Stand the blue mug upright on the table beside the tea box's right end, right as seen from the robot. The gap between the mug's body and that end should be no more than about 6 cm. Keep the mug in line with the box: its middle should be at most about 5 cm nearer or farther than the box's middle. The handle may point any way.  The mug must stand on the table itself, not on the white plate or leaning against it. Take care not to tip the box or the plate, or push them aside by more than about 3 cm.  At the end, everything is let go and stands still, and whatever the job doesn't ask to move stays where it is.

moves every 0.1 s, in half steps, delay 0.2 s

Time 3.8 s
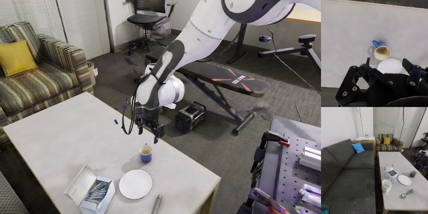C535 R486665415488598485578500438088e558516377

hold
hold
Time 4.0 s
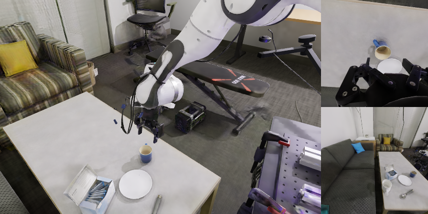C535 R486665415488598484579500439088e558517377

hold
hold
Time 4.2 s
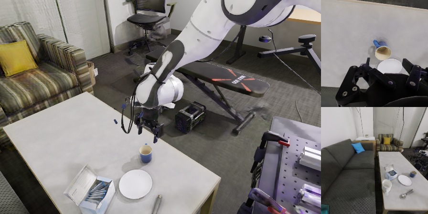C535 R486665416488598484579500439088e558517378

hold
hold
